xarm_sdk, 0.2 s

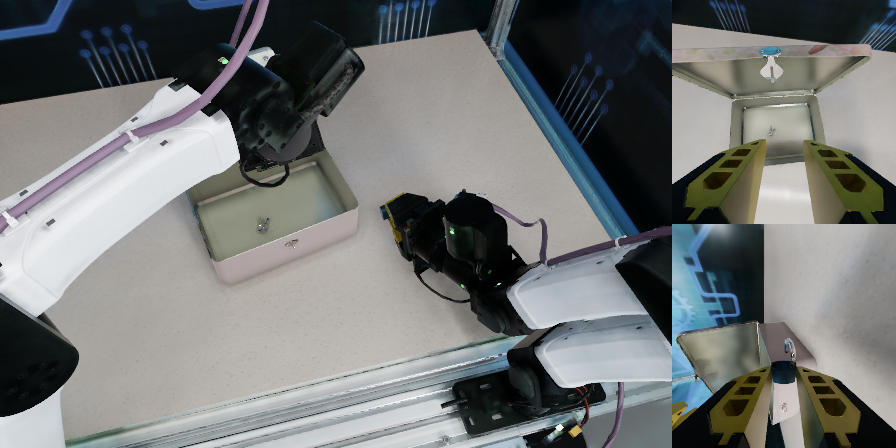R 289 -192 80, 87 32 -37, -33 -16 -93, 23. L 336 -25 236, 65 3 -76, 12 -99 7, 37. Camera -103 -8 702, 53 -13 -84, -23 -97 0
right.set_servo_cartesian([288.6, -191.6, 80.2, -111.6, -2.0, -68.9])
right.set_gripper_position(213)
left.set_servo_cartesian([335.6, -25.4, 236.0, 174.9, -40.7, 10.2])
left.set_gripper_position(338)

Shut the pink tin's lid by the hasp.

right.set_servo_cartesian([288.5, -191.7, 80.0, -111.8, -2.0, -68.9])
right.set_gripper_position(0)
left.set_servo_cartesian([382.2, -8.6, 268.4, 180.7, -43.6, 10.7])
left.set_gripper_position(345)
